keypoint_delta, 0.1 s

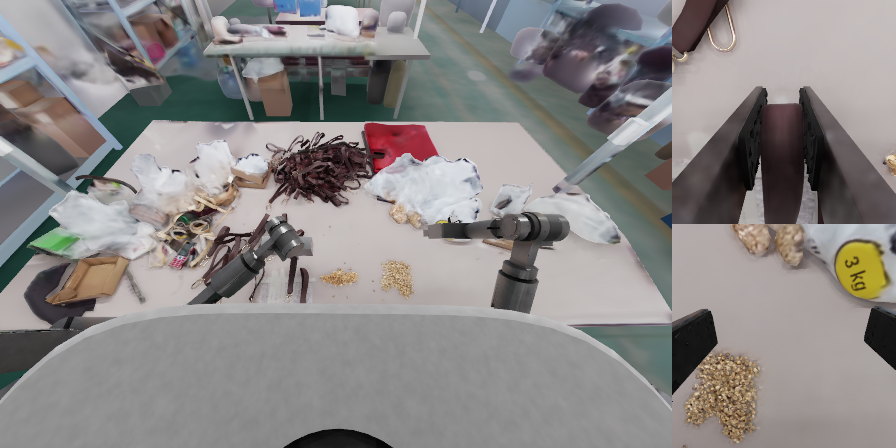R 381 644 415, -1 86 50, 100 1 0, 94. L -157 783 392, -1 98 20, 100 1 -1, 18. Base. Head 0 55. Camera 846, 1 82 58, 100 -1 0

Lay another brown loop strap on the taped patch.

R500500500 L501501501484499501520500501
